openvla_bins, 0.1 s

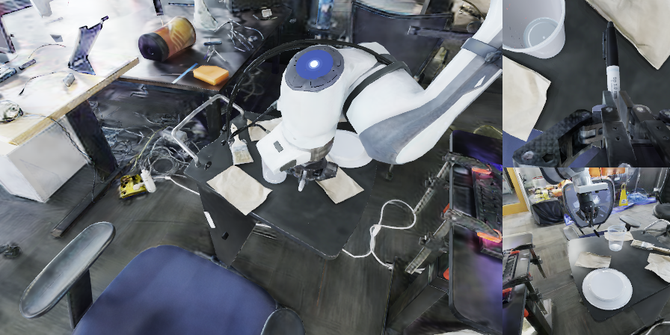R 123 24 645, 14 42 90, 94 23 -25, 11. Camera 586, -1 -72 -69

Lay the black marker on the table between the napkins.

129 135 134 137 125 122 0
